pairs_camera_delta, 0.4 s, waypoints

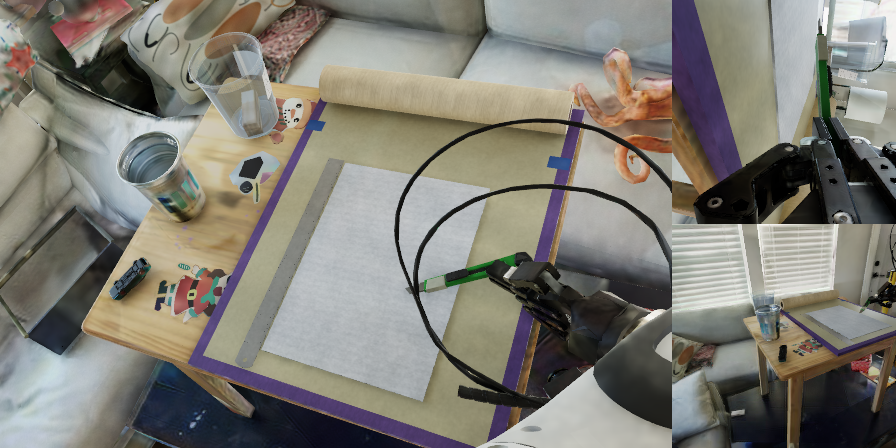R 190 58 709, -58 -36 73, -47 -58 -66, 7. Camera 724, -22 -52 -82

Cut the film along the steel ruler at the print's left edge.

position x=-70 y=+5 z=-8 rotation rx=-7.4 ry=+10.2 rz=-7.1 grip=-7
